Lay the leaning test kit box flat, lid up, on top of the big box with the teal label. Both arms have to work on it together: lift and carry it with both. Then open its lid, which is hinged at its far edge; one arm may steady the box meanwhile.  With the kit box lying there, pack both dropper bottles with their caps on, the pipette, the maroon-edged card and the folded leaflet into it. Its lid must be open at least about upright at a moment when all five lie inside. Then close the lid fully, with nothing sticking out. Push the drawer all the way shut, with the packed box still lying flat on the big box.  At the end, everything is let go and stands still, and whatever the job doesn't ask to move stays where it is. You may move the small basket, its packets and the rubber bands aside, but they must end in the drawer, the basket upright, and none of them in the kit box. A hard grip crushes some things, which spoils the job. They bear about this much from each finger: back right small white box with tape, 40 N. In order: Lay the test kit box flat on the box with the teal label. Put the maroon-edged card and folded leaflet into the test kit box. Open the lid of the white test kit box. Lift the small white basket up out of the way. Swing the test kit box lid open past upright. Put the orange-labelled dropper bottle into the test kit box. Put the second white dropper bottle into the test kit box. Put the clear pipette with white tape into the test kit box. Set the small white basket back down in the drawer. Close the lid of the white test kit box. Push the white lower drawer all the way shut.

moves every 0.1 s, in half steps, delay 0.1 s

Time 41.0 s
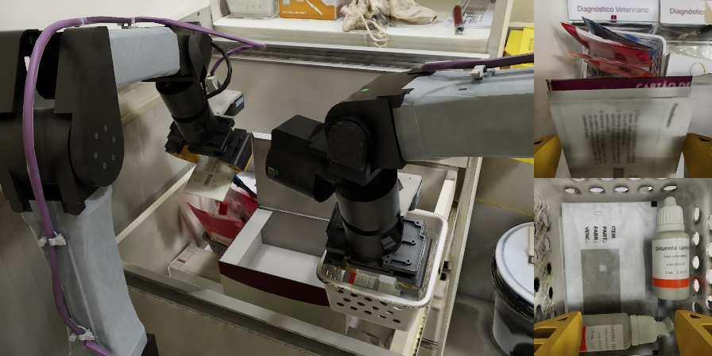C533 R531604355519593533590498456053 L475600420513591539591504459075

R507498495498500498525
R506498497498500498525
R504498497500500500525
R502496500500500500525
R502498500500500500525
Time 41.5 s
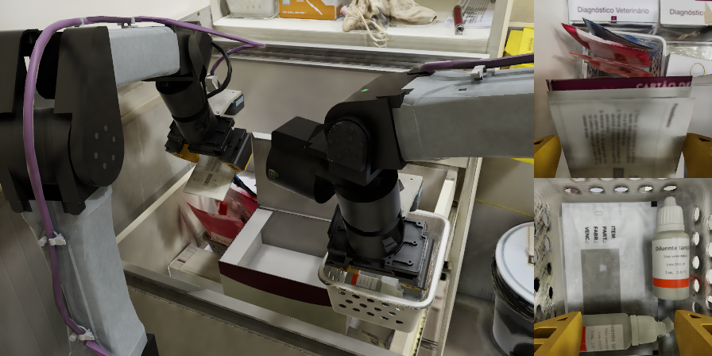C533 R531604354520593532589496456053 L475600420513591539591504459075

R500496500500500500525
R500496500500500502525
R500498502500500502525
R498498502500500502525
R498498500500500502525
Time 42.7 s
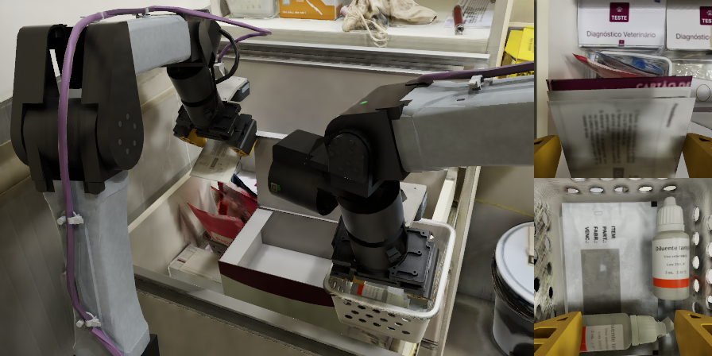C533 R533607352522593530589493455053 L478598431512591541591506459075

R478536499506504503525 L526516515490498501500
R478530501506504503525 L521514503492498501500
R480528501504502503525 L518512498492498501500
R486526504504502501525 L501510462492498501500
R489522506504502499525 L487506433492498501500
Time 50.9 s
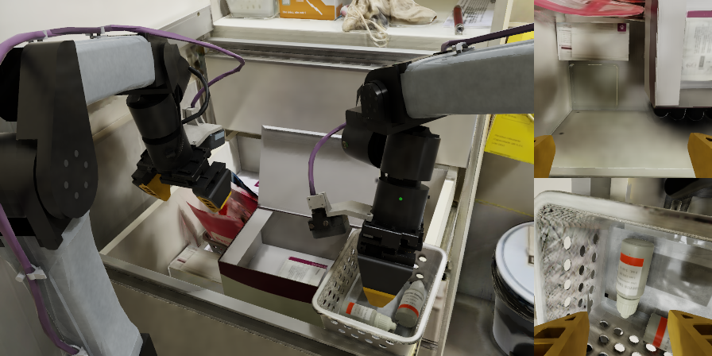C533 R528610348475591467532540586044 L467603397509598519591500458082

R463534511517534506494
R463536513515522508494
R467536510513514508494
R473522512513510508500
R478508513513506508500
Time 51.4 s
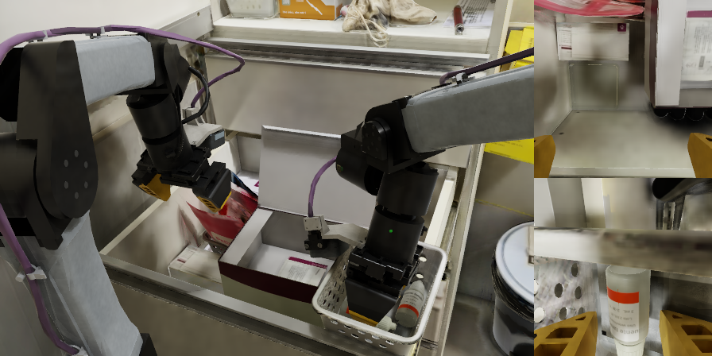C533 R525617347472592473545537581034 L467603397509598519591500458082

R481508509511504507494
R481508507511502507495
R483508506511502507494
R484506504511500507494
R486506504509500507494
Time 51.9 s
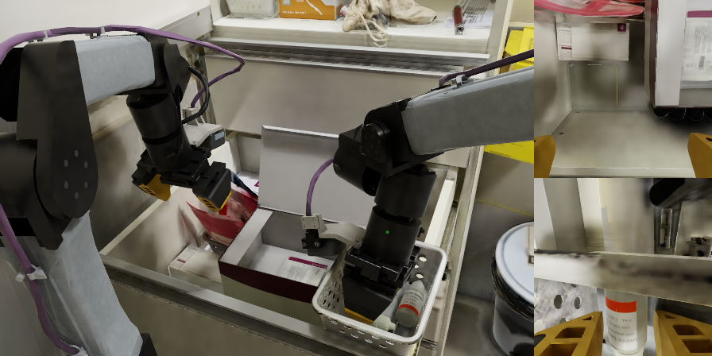C533 R524617348471592475547536581025 L467603397509598519591500458082

R488504504509500505494
R486488504509500505494
R487474506509500505495
R494446515511496505495
R501418524517494506507
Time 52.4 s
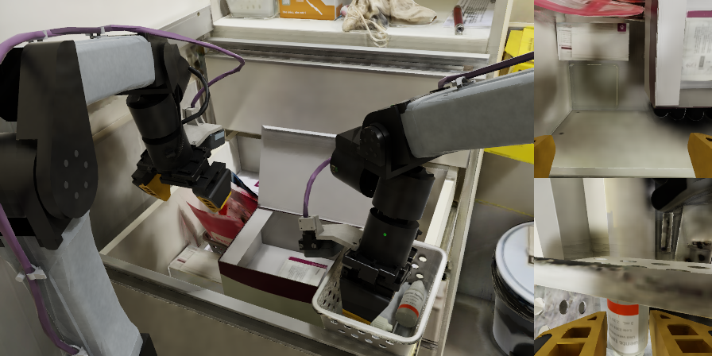C533 R522617347470592477546535582022 L467603397509598519591500458082

R508392527519490507500
R517386522521488505500
R523420509512490500500
R522456497506492497500
R521482491501494494500
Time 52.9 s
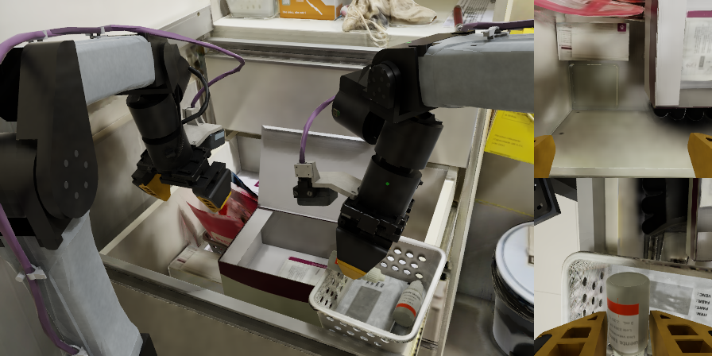C533 R521601353465592486540529587022 L467603397509598519591500458082

R518486496501496494500
R516486500503498496500
R514486502503498496500
R511488505
R506488503
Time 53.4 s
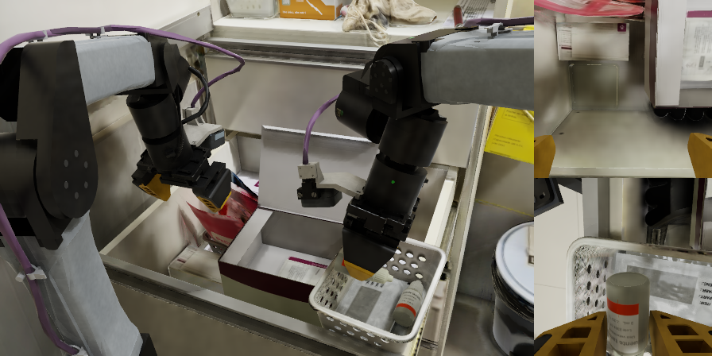C533 R523600352467593484539529587022 L467603397509598519591500458082

R504494501
R502496500
hold
hold
hold
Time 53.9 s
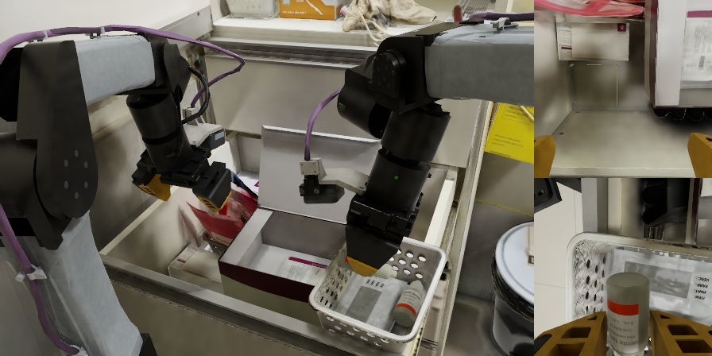C533 R524599352468594485539528588022 L467603397509598519591500458082

hold
R481492525
R464486547500500502500
R457488556
R453502557494500501500
R453506553490500499500
R454504547490498499500
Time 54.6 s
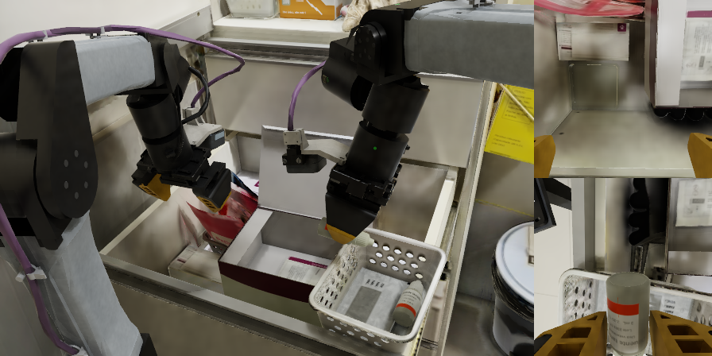C533 R518594362465593489538524589022 L467603397509598519591500458082

R450510549492498499500
R448520549490498499500
R451524543490500499500
R461552540496500497500
R472576532499502494500
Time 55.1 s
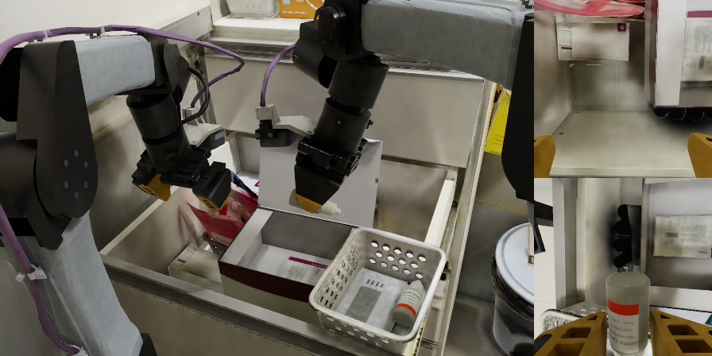C533 R510593375465593490537523590022 L467603397509598519591500458082

R474586534503502494500
R477606541507502491500
R480620545511504490500
R482618543513504490500
R480618545515504492500
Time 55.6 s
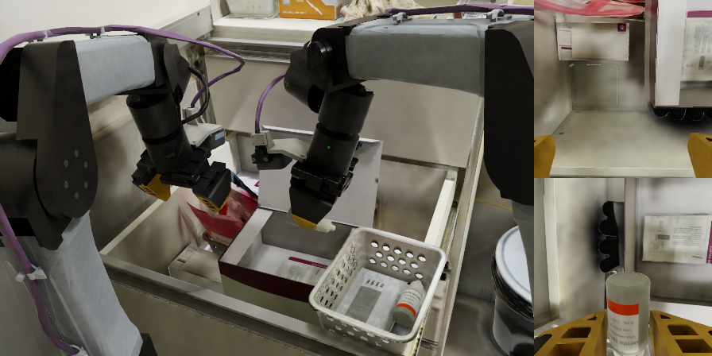C533 R509604378469595493538519590022 L467603397509598519591500458082

R479616551519504493500
R480614549517504494500
R482618545517506494500
R482618545519506493500
R483606537515504494500
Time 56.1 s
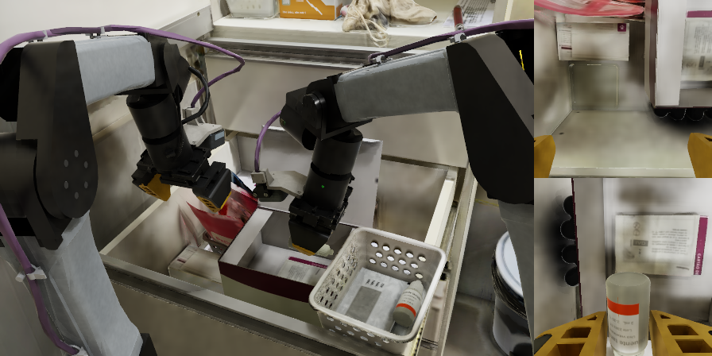C533 R509621385474597501540509591022 L467603397509598519591500458082

R482596531514504496500
R483590524512504498500
R486592516512504498500
R485596512510502497500
R487578508506502497514
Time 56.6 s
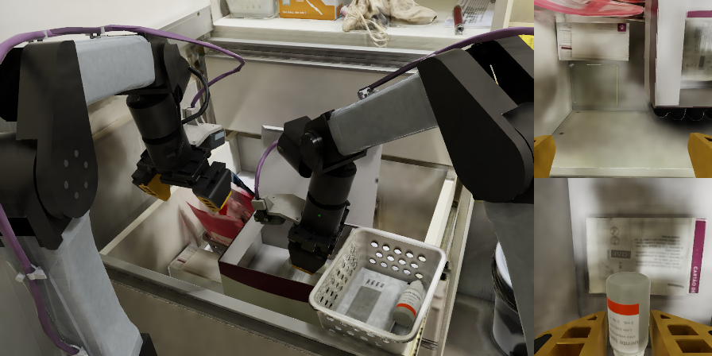C533 R509633388477597508540502591022 L467603397509598519591500458082

R487558508504502499512
R489542506504504499507
R490540501
R494510499498512500500
R496480497494518503500
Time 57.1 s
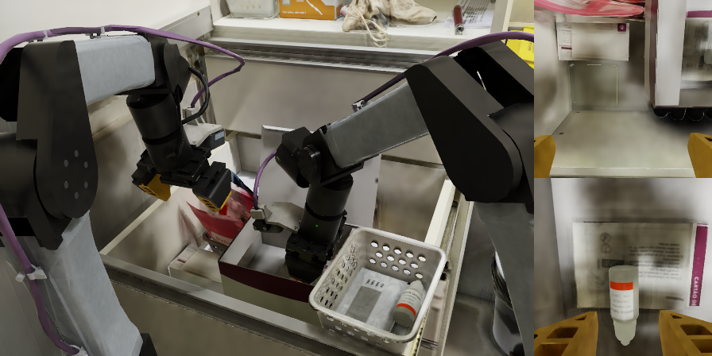C533 R508637390477597511541499591034 L467603397509598519591500458082

R496464497492522503500
R498434500492526503500
R500410502493528505500
R502404500495526507500
R521404493497530508500
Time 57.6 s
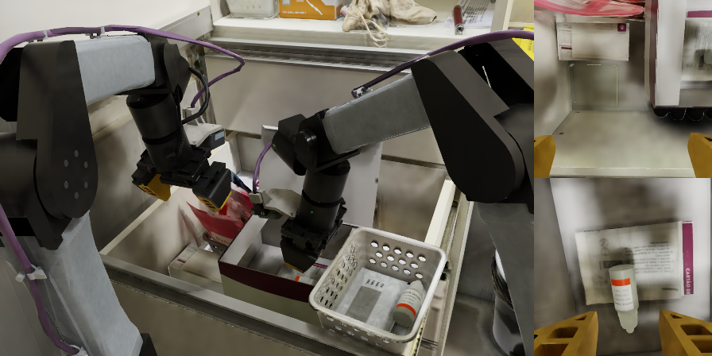C533 R507630391477597510551503586034 L467603397509598519591500458082

R541410486495534511500
R552416485495536511500
R562422484496538513500 L526494486498500498494
R564432477496536513500 L551488475495502495494
R567442471494536513500 L572482464493504493488
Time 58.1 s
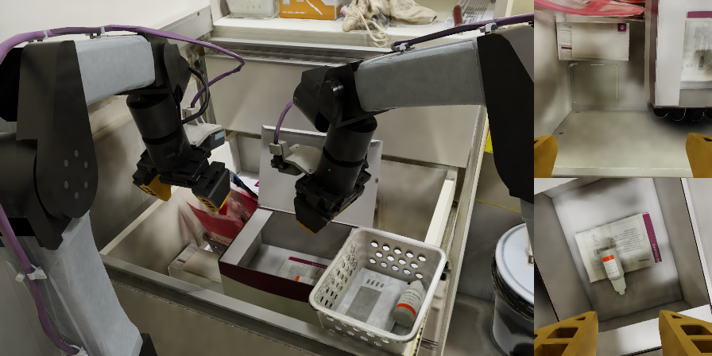C533 R515612392475595518567504574034 L468603397509598519591500458078

R547464473493526511500 L560482468495502493488
R547466475493526511500 L562476463493500491488
R551464475494528513500 L567472461492500489488
R563456473496532515500 L584468452492502487488
R575458474496536515500 L592470447490504483488
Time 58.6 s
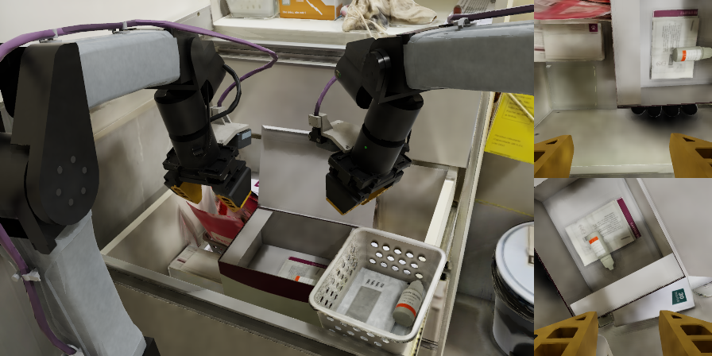C533 R527603389474594522579508561034 L479601392511598516589497455056

R577466471496536515500 L589470444488502484488
R577478471494534513500 L588470446488500484488
R579490469492534513500 L588470446488500484488
R577492469494532513500 L585472444486500484488
R579496469494532513500 L585474444484500484489
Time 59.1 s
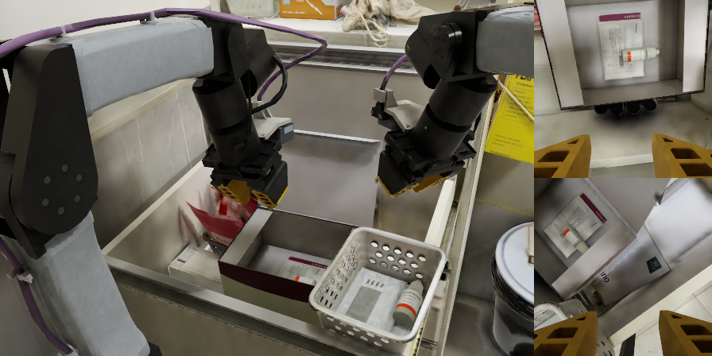C533 R545597387475593528591512540034 L496597385518598512587489452033

R549496475495522511500 L563482455486500488494
R547496477495522511500 L563486455485500490500
R553498475495524511500 L567490455483500490500
R571498472496530513500 L582488449480502489500
R553498477497524510500 L565496459483502490500
